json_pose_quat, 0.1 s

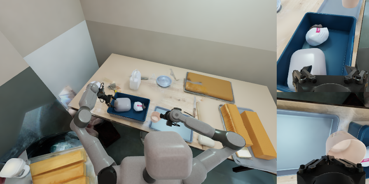R 485 -174 161, 43 16 -89, 18 95 26, 4. L 624 270 197, 3 -60 -80, -100 2 -5, 89. Camera -73 71 1213, 64 -3 -77, -2 -100 2
{"right": {"position": [0.485, -0.174, 0.161], "rotation": [0.212, 0.120, 0.964, 0.110], "gripper": 0.004}, "left": {"position": [0.624, 0.270, 0.197], "rotation": [0.211, 0.658, -0.682, 0.239], "gripper": 0.089}}

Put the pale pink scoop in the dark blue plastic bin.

{"right": {"position": [0.511, -0.102, 0.169], "rotation": [0.212, 0.087, 0.968, 0.103], "gripper": 0.000}, "left": {"position": [0.624, 0.269, 0.197], "rotation": [0.210, 0.658, -0.682, 0.238]}}
